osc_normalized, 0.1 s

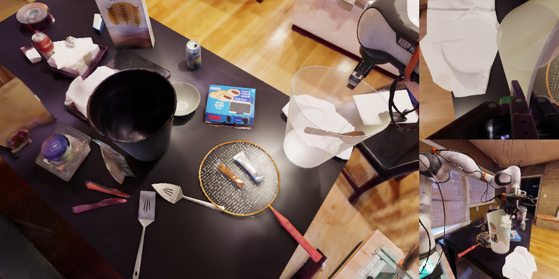R 480 -362 371, -1 -1 -100, -13 99 -1, 4. Camera 373 244 959, 35 -30 -89, -65 -76 0

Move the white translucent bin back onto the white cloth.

[0.032, -0.086, 0.001, 0.000, 0.000, 0.000, 0.99]
